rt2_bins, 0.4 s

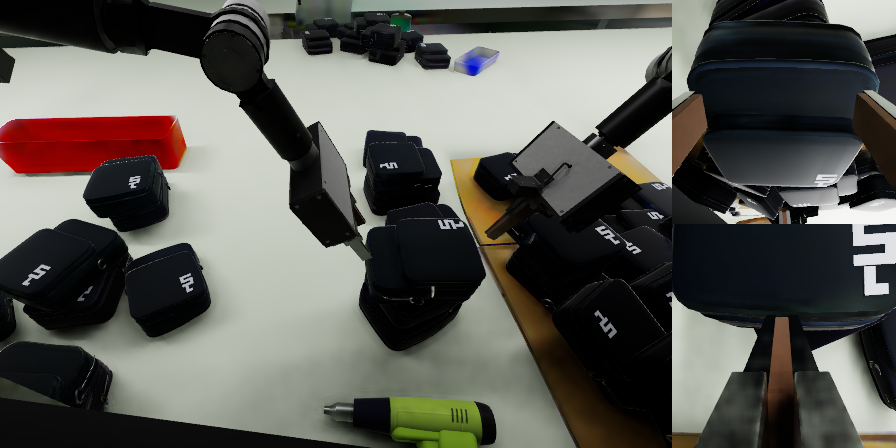R 498 -208 229, -16 50 -85, 98 18 -8, 0. L 456 6 240, 9 -45 -89, 98 18 0, 61. Base. Head 6 47. Camera 132 8 612, 68 8 -73, 11 -99 0

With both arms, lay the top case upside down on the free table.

0 128 129 110 130 128 129 255 128 127 109 128 128 128 45 128 128 128 128 128
